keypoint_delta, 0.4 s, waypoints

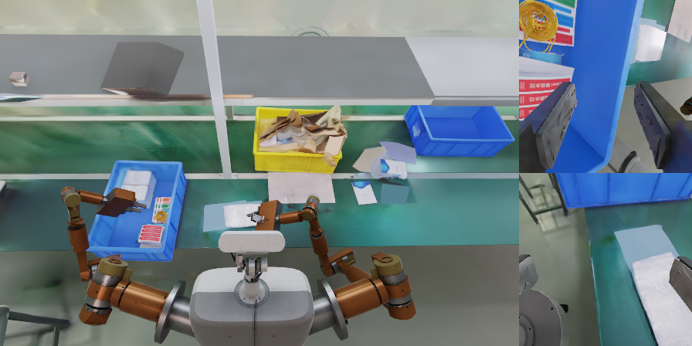R -25 1128 482, -79 60 12, 15 0 99, 73. L -495 1145 559, 66 73 15, 72 -68 16, 32. Camera 1380, 2 84 55, 100 -2 0

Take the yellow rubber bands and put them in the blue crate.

done
